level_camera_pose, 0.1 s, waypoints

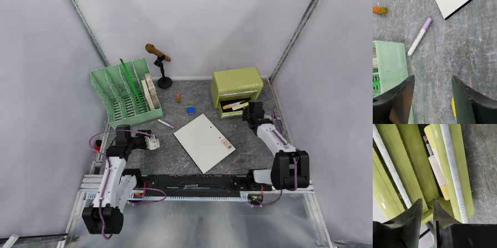R 314 810 544, 29 64 71, -22 77 -60, 15. L -215 818 387, 63 57 52, 13 58 -80, 47. Camera 948, -3 87 49, 100 3 0
R579703386529564571478577440015 L446704347563557552513558420047

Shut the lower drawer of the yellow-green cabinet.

R576704383519548586516585449011 L446704347563558551513558419048
